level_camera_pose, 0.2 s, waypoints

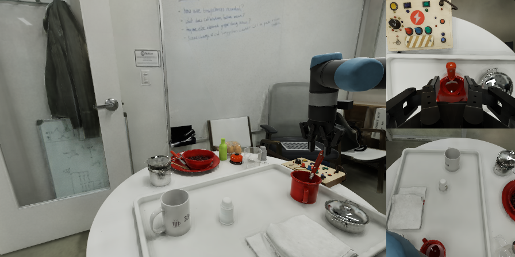R 420 239 594, 10 99 4, 42 0 -91, 40. Camera 414, -1 25 97, 100 3 0
R605560399510599504542500409040

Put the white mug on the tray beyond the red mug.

R605555398510599504542500409040
